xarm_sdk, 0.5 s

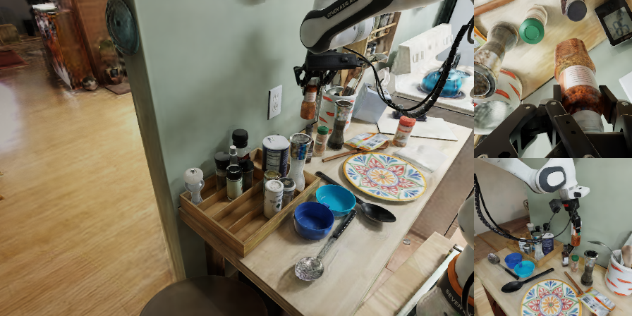R 632 -208 253, 21 -16 -97, 56 83 -1, 43. Camera 25 535 634, 67 -47 -58, -58 -81 -1
arm.set_servo_cartesian([632.4, -208.1, 253.1, -179.1, 15.1, 146.2])
arm.set_gripper_position(409)

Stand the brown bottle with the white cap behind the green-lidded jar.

arm.set_servo_cartesian([657.5, -228.7, 254.8, -180.1, 14.8, 149.7])
arm.set_gripper_position(32)
